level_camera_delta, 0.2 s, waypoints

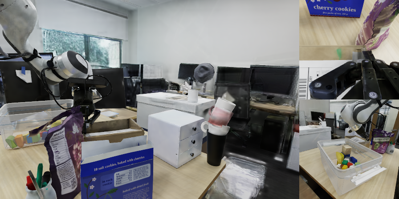R -229 250 590, 25 64 -73, -92 -9 -39, 3. Camera 377, 1 21 98, 100 -4 0

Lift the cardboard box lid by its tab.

R489488515528499517497
